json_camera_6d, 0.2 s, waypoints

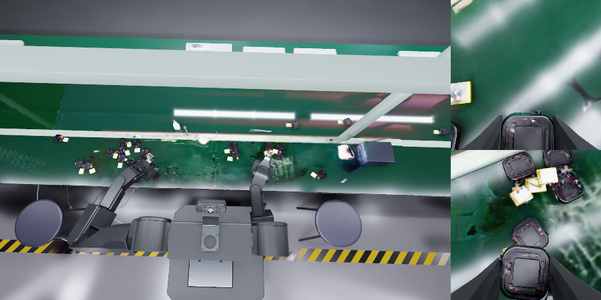R 202 83 1237, 23 -23 95, 92 38 -13, 43. L -388 94 1264, 35 -15 93, 76 62 -18, 45. Camera 1261, 1 -33 -95
{"right": {"position": [0.202, 0.083, 1.237], "rotation": [0.331, -0.896, -0.297, 0.916, 0.380, -0.125], "gripper": 0.043}, "left": {"position": [-0.388, 0.094, 1.264], "rotation": [0.546, -0.770, -0.329, 0.763, 0.620, -0.184], "gripper": 0.045}}

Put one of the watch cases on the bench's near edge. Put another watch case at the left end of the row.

{"right": {"position": [0.187, 0.085, 1.237], "rotation": [0.261, -0.921, -0.290, 0.949, 0.300, -0.099], "gripper": 0.032}, "left": {"position": [-0.381, 0.093, 1.267], "rotation": [0.526, -0.784, -0.329, 0.779, 0.599, -0.183], "gripper": 0.035}}
